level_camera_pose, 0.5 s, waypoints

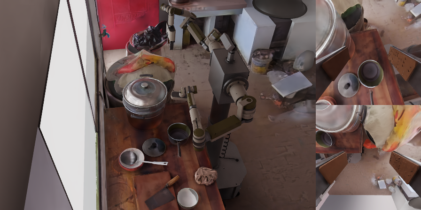R 100 1372 2089, 0 100 0, -17 0 99, 84. L 172 1582 1676, 2 81 58, 99 4 -10, 76. Camera 1932, 0 70 72, 100 0 0
R525843772500600500483500599084 L543895669502581558599504490076

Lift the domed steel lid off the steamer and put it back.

L544889672502582558600503492076
